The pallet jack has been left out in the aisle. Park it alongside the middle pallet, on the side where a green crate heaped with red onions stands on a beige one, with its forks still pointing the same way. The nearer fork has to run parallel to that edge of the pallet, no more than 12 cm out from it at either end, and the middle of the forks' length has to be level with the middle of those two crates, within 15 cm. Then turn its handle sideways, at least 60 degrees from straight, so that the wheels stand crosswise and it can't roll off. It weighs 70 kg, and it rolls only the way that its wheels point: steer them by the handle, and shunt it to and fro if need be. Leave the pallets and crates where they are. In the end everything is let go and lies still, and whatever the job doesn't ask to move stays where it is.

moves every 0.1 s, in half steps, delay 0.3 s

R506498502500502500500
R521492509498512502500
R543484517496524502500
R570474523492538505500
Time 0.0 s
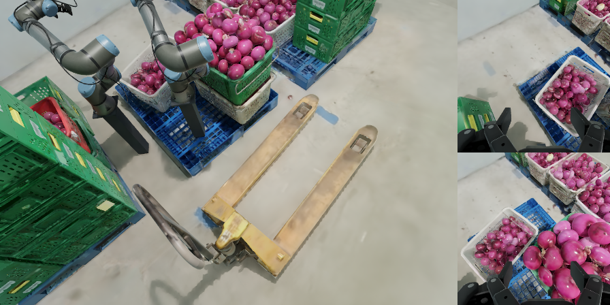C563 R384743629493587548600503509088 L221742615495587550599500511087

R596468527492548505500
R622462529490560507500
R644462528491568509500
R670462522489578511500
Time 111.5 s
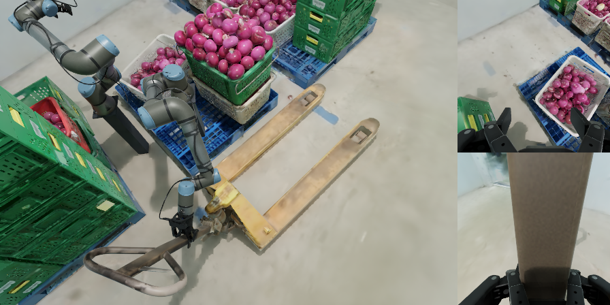C563 R401845294484559421403507525054 L221742615495587550599500511087

R540512503500484500490
R544512503500482500490
R544512503500484500490
R540514505502484500490
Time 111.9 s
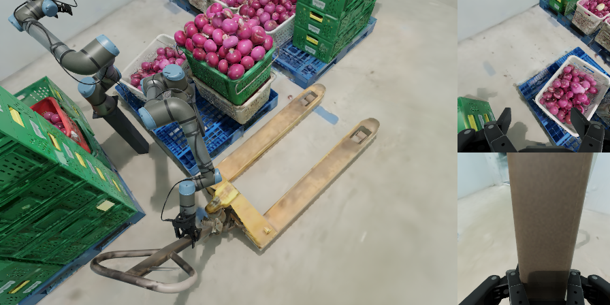C563 R407844293491559419402507516054 L221742615495587550599500511087

R541512507502486498490
R543512507502484498490
R545512509500482500490
R545512509500482500490
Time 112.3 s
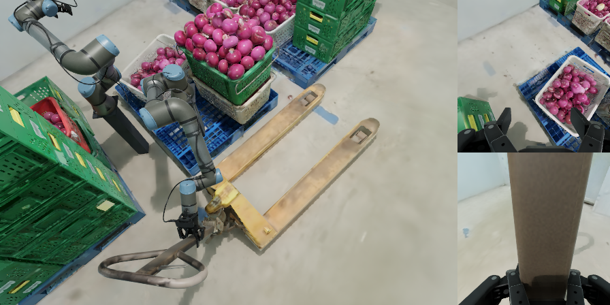C563 R412843293497557418401507508054 L221742615495587550599500511087

R539512509500484500490
R537512511500486498490
R539512513500484500490
R541512515500482500490
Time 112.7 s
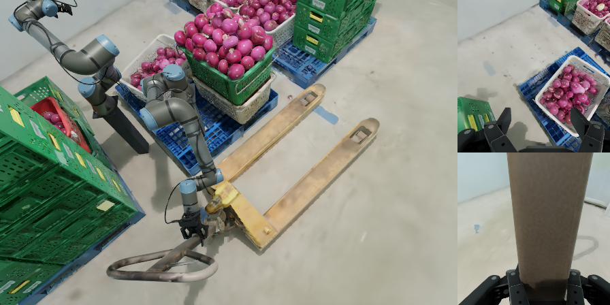C563 R418843294506556418400507498054 L221742615495587550599500511087

R541512517500482500490
R539512517500484498490
R535510520500484498490
R536510524500484500490
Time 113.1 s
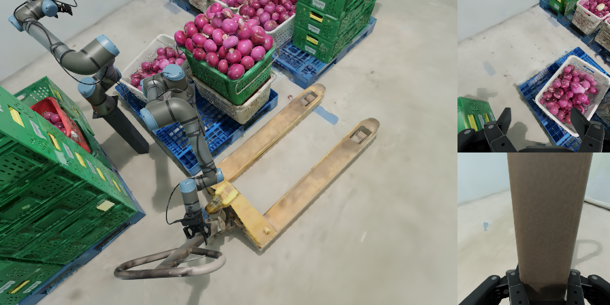C563 R424842295513555417401507489054 L221742615495587550599500511087

R536508527498482500490
R534508528498484498490
R532508526498484498490
R526508528498486498490
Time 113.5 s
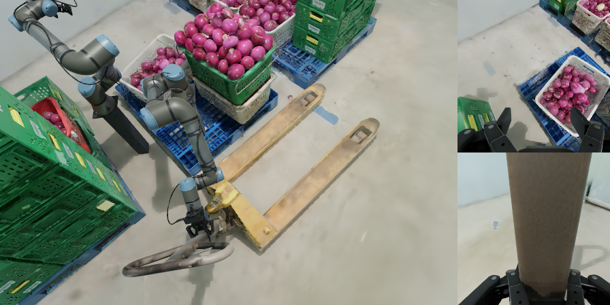C563 R428841297520553418402508481054 L221742615495587550599500511087

R522506532496488498490
R521504535496488496490
R521504537496488496490
R520506533498488498490
